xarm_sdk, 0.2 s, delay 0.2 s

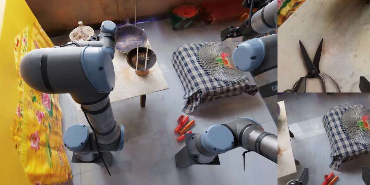R 371 -365 424, 50 1 -87, -1 -100 -2, 88. L 499 277 101, 6 30 -95, 86 -50 -11, 88. Camera -182 25 918, 50 1 -87, 2 -100 -1
right.set_servo_cartesian([370.8, -365.3, 424.5, -179.0, -29.9, -0.8])
right.set_gripper_position(850)
left.set_servo_cartesian([498.6, 276.8, 101.4, -173.7, -16.8, 58.3])
left.set_gripper_position(850)

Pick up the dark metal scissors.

left.set_servo_cartesian([493.2, 241.0, 45.1, -173.7, -23.2, 66.6])
